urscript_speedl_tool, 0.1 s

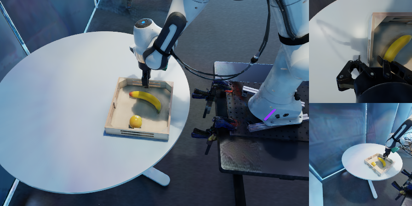R -35 869 777, 3 100 0, -13 1 -99, 62. Camera 906, 0 80 60, 100 0 0

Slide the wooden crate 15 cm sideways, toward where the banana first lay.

speedl(in_tool([0.000, 0.000, 0.000, 0.00, 0.00, 0.00]), a=5)
rq_move(65)
